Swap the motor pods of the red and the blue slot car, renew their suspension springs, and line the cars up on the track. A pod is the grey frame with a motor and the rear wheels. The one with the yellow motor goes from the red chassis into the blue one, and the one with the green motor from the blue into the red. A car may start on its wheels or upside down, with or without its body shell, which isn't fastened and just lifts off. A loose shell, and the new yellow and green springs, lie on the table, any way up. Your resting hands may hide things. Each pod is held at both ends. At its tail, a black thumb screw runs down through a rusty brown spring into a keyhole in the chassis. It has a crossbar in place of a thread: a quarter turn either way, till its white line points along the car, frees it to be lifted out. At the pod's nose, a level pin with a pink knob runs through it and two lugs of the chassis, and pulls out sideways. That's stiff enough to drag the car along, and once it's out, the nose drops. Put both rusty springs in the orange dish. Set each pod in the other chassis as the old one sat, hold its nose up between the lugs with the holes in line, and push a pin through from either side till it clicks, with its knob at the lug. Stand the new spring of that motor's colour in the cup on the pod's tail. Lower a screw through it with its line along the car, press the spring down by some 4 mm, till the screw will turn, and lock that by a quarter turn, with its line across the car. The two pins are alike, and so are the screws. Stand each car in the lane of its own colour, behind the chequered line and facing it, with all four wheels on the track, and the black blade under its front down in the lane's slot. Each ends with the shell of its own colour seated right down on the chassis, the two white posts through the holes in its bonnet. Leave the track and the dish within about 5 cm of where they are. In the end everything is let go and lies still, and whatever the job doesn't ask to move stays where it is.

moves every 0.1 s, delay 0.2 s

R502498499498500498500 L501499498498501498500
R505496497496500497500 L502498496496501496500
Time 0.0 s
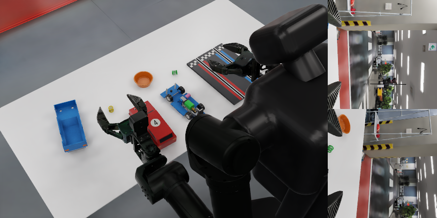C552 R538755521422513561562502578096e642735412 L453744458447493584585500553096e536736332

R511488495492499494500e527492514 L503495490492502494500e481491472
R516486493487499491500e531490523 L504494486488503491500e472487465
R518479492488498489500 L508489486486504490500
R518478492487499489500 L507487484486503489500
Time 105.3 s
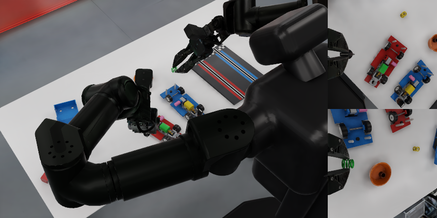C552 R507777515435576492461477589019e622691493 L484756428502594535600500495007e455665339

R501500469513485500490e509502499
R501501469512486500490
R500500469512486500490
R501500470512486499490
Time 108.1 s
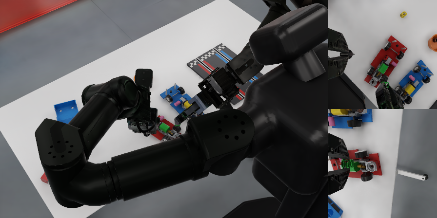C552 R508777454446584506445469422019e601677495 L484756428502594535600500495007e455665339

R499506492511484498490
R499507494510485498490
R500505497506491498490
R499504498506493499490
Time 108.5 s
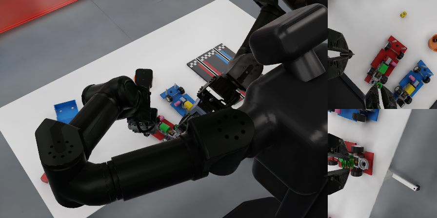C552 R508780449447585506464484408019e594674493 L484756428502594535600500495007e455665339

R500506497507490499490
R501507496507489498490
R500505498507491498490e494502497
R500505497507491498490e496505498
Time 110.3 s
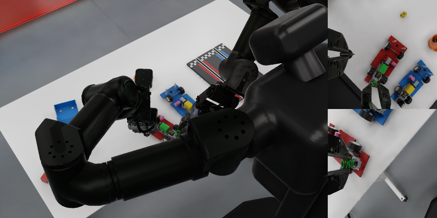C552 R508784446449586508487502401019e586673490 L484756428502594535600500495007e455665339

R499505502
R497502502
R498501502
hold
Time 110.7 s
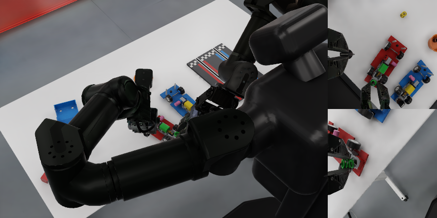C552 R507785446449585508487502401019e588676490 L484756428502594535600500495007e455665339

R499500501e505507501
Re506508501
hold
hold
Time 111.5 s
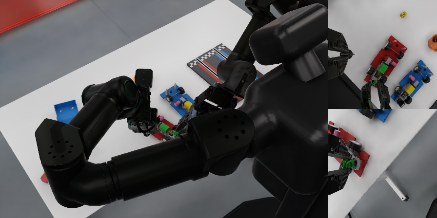C552 R506785446448585508487502401019e589678490 L484756428502594535600500495007e455665339

hold
hold
hold
hold
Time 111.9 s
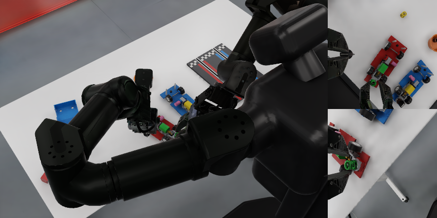C552 R506785447448585509487502401030e589678491 L484756428502594535600500495007e455665339

hold
R505493499
R509485498
R507474504496503501500
R504466509492507502500
R500475510495505502500
R497479510492507503500 L505503503499497499494
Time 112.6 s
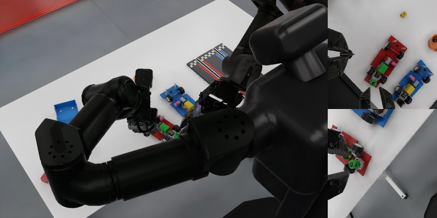C552 R510778447449586506484498401030e594674493 L484756428502594535600500495007e455665339

R498477513487511503500e531497507 L510507507498494498494
R497480519487513504500 L518514511495490497494
R497488516486512503500 L524518514494485496494
R499496508491507501500 L516514508496491497494
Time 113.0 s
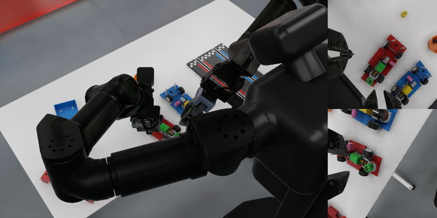C552 R510769452446584501472483406030e604671496 L487757431501594533600498502007e454666343

R497498511492508501500 L514513505495490497494
R498499511487511502500 L517513511494484496494
R498499517486513501500 L522516511494483496494
R499500516485513500500 L519516510493483497494
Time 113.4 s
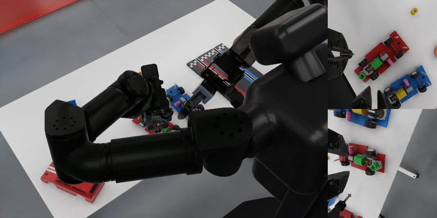C552 R510767455445583493461467414030e611672497 L494762436500596527598494521007e453668354

R497499515485512501500 L519515508493483497494
R498500515486512500500 L516513510494483498494e506520522
R498499516486512500500 L515511508494483498494e506520519
R498499515485512500500 L515509508495482498494
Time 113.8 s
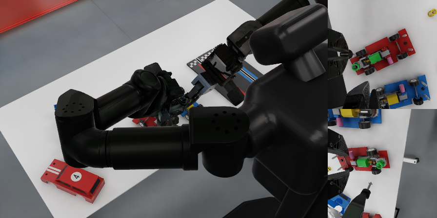C552 R509767460443580485447449432030e618675497 L501768440498598517588494546007e454673366

R499500516485512499500 L513508507495482499494
R498500515485511498500 L513508506494482499494
R497499515485511498500 L511507506495485499494
R497499514485512498500e506510498 L509506505497488499494
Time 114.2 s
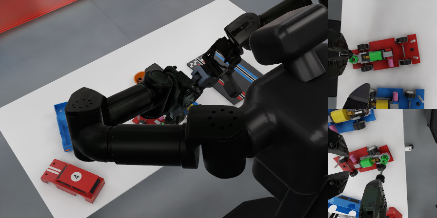C552 R509767464441577476436437455030e622677497 L506771444496600509572497569007e457680374

R498500513485511497500e505511497 L504504502498494500494
R499500513485511497500 L502502500e500492507
R498499514485511497500 Le499488506
R499500513485510497500 L497499501
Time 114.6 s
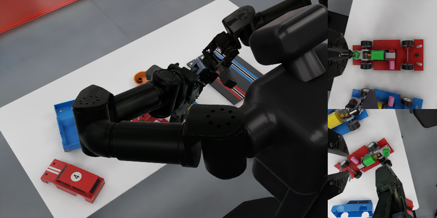C552 R508767468440573468428433481030e623680496 L510773445497600504562499578007e459683379

R498501513485510496500
R498500512485510495500
R497500512485510495500
R497500512485509495500
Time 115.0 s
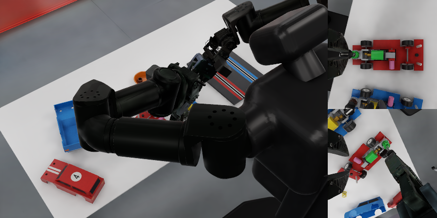C552 R508767473439569461423437508030e623682496 L509773446496600504562500578007e459681381

R498501511484509495500 Le499492503
R498500512484509495500 Le499492503
R499502511485508494500
R498502511485508493500
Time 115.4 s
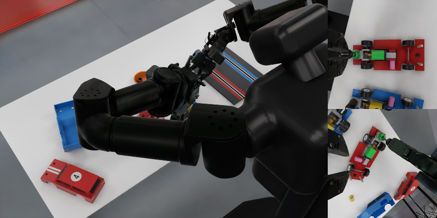C552 R508767477439564453421448533030e620685495 L509773445496600504562499578007e459680381

R497504509485508493500
R497506508485508493500
R498508506485508493500e492517493
R498508506487507493500e493516493
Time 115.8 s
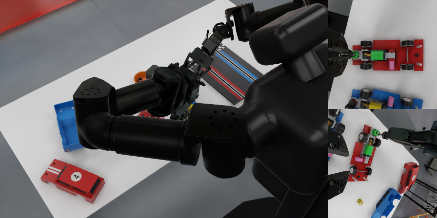C552 R508768480440558445421467552030e617689494 L509773445496600504562500578007e459679381

R498505504491505496500
R497504503492504496500
R498505503490504495500
R497506504490505495500
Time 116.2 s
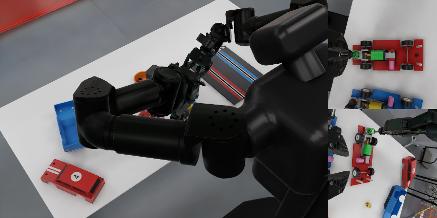C552 R508770482440554441424484562030e615695491 L509773445496600504562500578007e459679381

R498505504492504496500
R498503503493503497500 Le500495502
R498502502496502498500 Le500495502
hold
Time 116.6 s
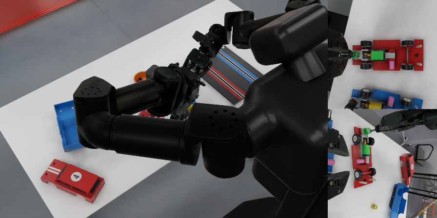C552 R508772483441550437426498568030e612697490 L509773445496600504562500578007e459679382

R498499500
R498499501
R498498500
R499499500
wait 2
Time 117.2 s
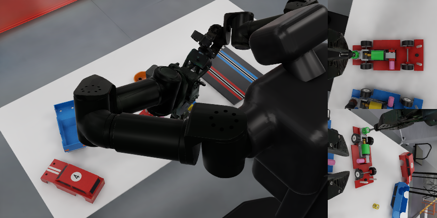C552 R507773483441550437427500568030e610698489 L509773445496600504562500578007e459678382

hold
L501500499500499499494
L502500499
L501503499501499498494
L502506500
L501510499
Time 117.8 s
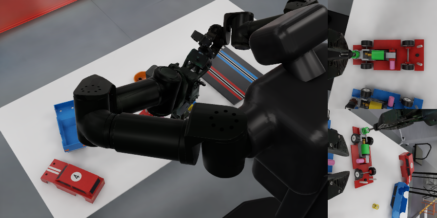C552 R507773483441550437427500568030e610698489 L510773446497600504562499579007e459678382

L500513499
L500514499
L501512499
L501509499
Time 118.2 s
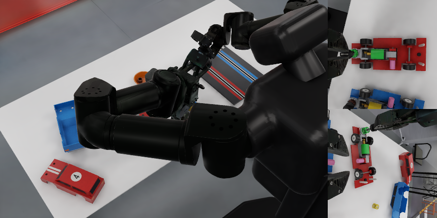C552 R507773483441550437427500568030e610698489 L510777446498600505561497579007e459679382

L500508499
L500508499
L501508499
L501507499
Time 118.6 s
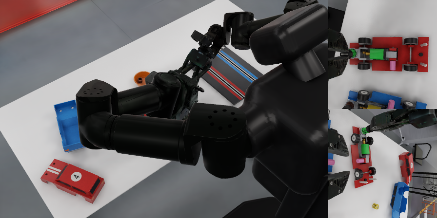C552 R507773483441550437427500568030e610698489 L510780446498600505561497579007e460681382

L500507499
L500505499
L500503499
L500502499
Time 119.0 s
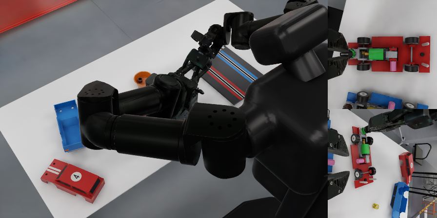C552 R507773483441550437427500568030e610698489 L510782446498600505561497579007e460682383

L501502499
L501502499
L500502499
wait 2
L500500499499519501494
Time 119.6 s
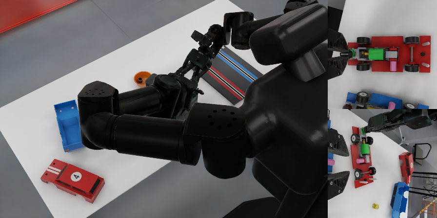C552 R507773483441550437427500568030e610698489 L510783446498600505561497579007e460682383

L500500499499538501494
L497500501500543502494
L495500502500543503494e507488519
L495500502499543503494e510491521
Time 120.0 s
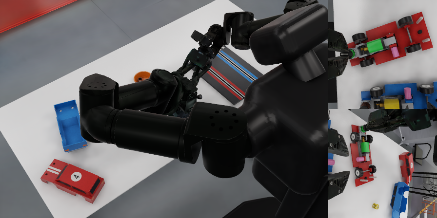C552 R507773483441550437427500568030e610698489 L511783445500600505586498551007e461678386

L496500502499542503494
L496500502500542503494
L497500501500543503494
L497500501499538503494
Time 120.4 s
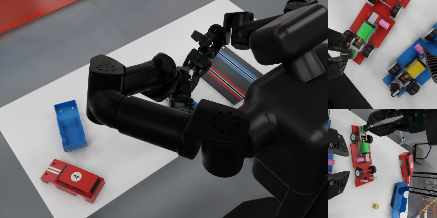C552 R507773483441550437427500568030e610698489 L511783445500600505599501487007e465673395

L498500501500533503494
L499500501500518501517e502502503
L500500500500504500517e500505499
L502500500500500500514
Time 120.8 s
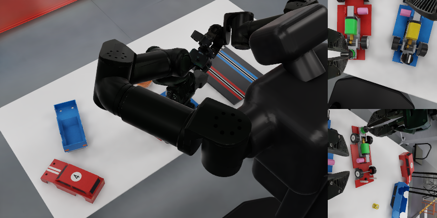C552 R507773483441550437427500568030e610698489 L510783446499600504580504440007e469669401

L500498502501500500506
L501498501
L501498501
L501499502
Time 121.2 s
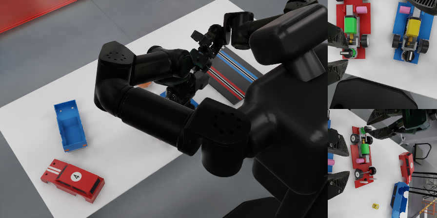C552 R507773483441550437427500568030e610698489 L510783445499600504579504438022e468671401

hold
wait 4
R501500499503499500494 L500490500
R503500498505498501495 L501480499
R507501495510494501500 L505477502507497498511
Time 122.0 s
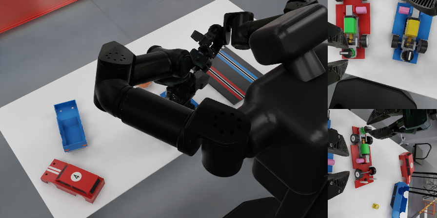C552 R507773483441550437427500569029e611697490 L510782445499600504579503438022e468670400

R510502493515492501500 L510478504514494495511
R510499492516491501500 L514481500515493493508
R512500492516490501500 L516483499515494492500
R511501491516490501500 L516486497515494491500
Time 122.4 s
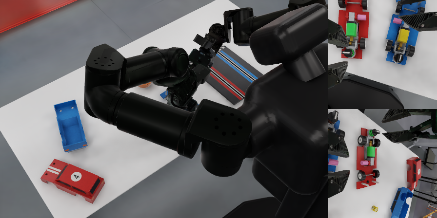C552 R509773482444559442422487561026e615693492 L513774447502598518583509444030e463668392

R511501491515490500500 L515487498515494491500
R511500491515489500500 L514489497515494491500
R511500492515488500500 L513490497515494490500
R512500491515488499500 L512492496514494490500
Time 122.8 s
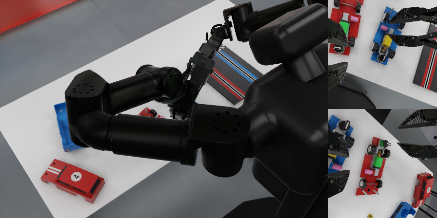C552 R514774479451572450415473544026e619686495 L518767449510590542589511455032e456672375

R511500491515488499500 L512493495513494489500
R511500491514487499500e505493502 L512494494512495489500e501519456
R511501492514487499500e503495501 L511495494511496490500e504517460
R508500492513487498500 L508498495506498494500
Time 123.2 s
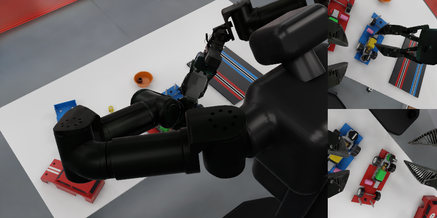C552 R519774477460582460409466521026e621681496 L522762450517576563593508465032e454678358

R509500492513487497500 L504503494
R508500492513486497500 L502502497
R508501491512485497500 L501502498
R506501493512485496500 L500502498
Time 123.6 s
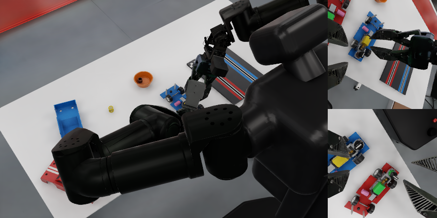C552 R523774475469590471406466497026e620678497 L524760449520569570595505468032e455682349

R507501493512485495500 L500502498
R507500493511485496500
R507501494511485495500
R508501494511485494500
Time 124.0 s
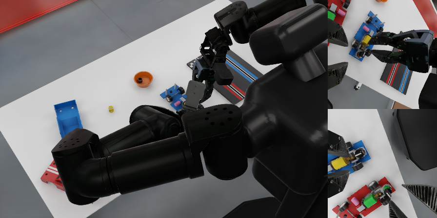C552 R525775473479596482408474471026e616674497 L524761449520569569595505468032e455682349

R506501493510485494500e485498499
R504501495506491496500e491501499
R503501494505491497500
R506501496507487495500
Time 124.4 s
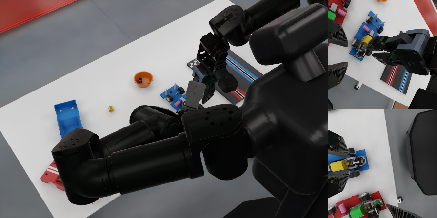C552 R529775472489599494414487450026e610672497 L524761449520569569595504468032e455682349

R504501495505490495500
R502501497504494497500
R503501499504494497500
R503501498502496497500
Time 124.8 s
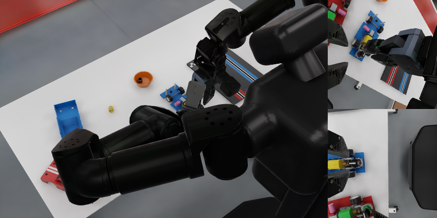C552 R530775470494600500421496439026e605671497 L524761449520569569595504468032e455682349

hold
hold
hold
hold
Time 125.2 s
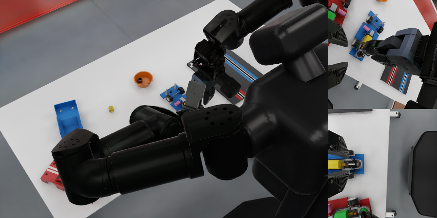C552 R530775470497600502423499436026e603671496 L524761449520569569595504468032e455682349

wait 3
R499508500
R498516500
R500519499
R500518499
R500510500
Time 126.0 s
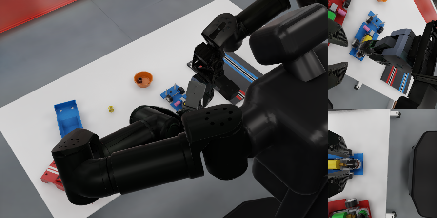C552 R530779470497600503424499435026e602672496 L524761449520569569595504468032e455682349

R500504500
R499501500500500500475
R500501500500500500475
R500501499500500500483
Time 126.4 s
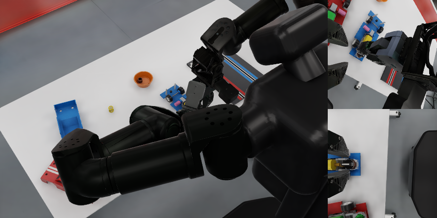C552 R530782470497600503424500436022e601674495 L524761449520569569595504468032e455682349

R500501499499500500495
R500497499500500500495
R500494500500500500494
R500485499
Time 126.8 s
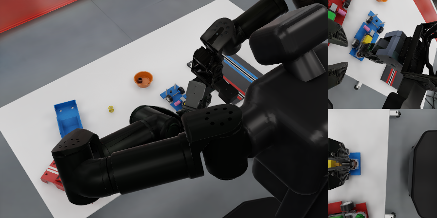C552 R530782470497600502424500435007e601674495 L524761449520569569595504468032e455682349

R500478500
R503473500501498502494
R508471501501496504495
R520478502503490506494e537491505 L502505505
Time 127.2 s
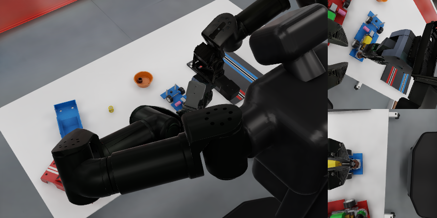C552 R531776470498600502424500435007e604671496 L524761449520569569595504468032e455682349

R530486504505486508494 L503511510
R523494500502492505494 L503509507
R517496500502493504494 L503515511
R516495501504490506494 L506523520
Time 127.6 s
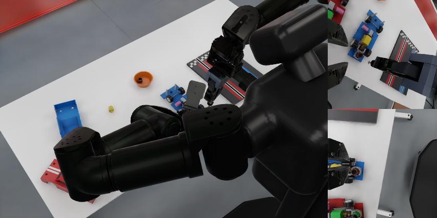C552 R539769471489599506434497425007e617668498 L525763451520569569595504468032e456684352

R521495500504490505494 L507526521499500499500
R517496500503491505494 L506523518
R512497500503493504494 L504519516
R510497500503495503494 L504515513
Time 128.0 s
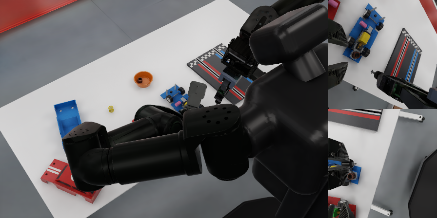C552 R546768472480597509445497416007e627666498 L527772458521569569595503468032e457689360

R507498499502495502494 L503511511
R506498500501496502494 L503508509
R505498501501497502494 L502506508
R505499501501498501494 L502505507500501500500
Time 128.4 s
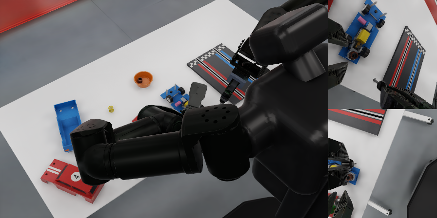C552 R549767472475596511452498412007e634666497 L528778463521570569595503468032e459693366

R505499500502497502494 L501502505
R506498500503496502494 L501499503
R508498499503495502494 L501499502
R506498500502495502494 L501499502
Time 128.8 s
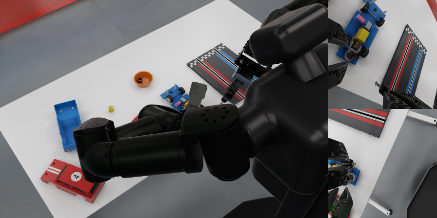C552 R551766472471595512456499410007e637666496 L528780465521570568595503468032e460694368

R504499500 L500499502
R501499501 L501498501
hold
hold
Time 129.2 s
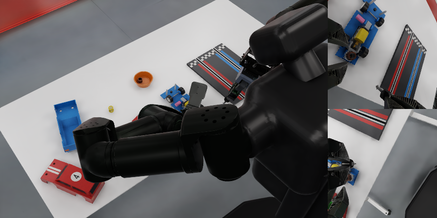C552 R553766472469594513461500408007e641666495 L528780465521570569595503467032e460694368

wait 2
L502505504
L505509508500499500500
L503507506
L503507505
L502507506
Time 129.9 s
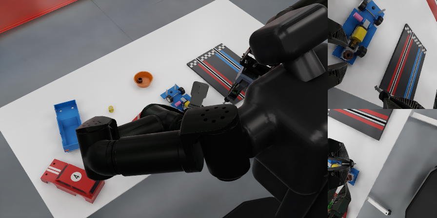C552 R553766472469594513461500408007e641666495 L529782467521570569595504468032e461695370

L503507505
L502506505
L502506505501499500500
L502504503
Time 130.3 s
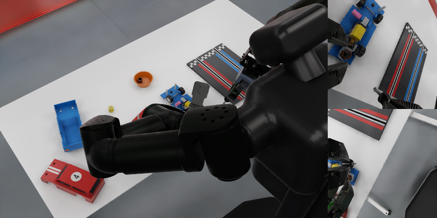C552 R553766472469594513461500408007e641666495 L530784469521570569595503468032e462697372

L502505502
L501505504
L500504503
hold
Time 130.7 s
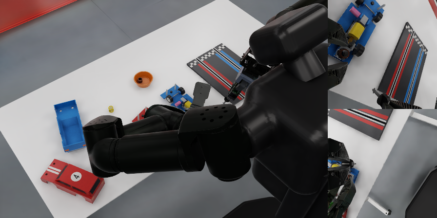C552 R553766472469594513461500408007e641666495 L531786471520569570595504469032e463699374

L500500500500500500478
L501500500500500500478
L501500500500500500483
L500500500500500500492
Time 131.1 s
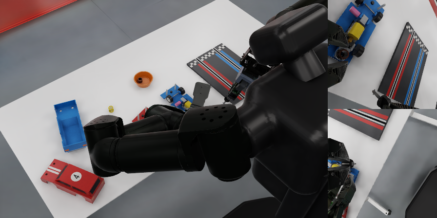C552 R553766472469594513461500408007e641666495 L531786471520569570595504469023e464699374

L500501500500500500493
L500501500500500500493
hold
hold
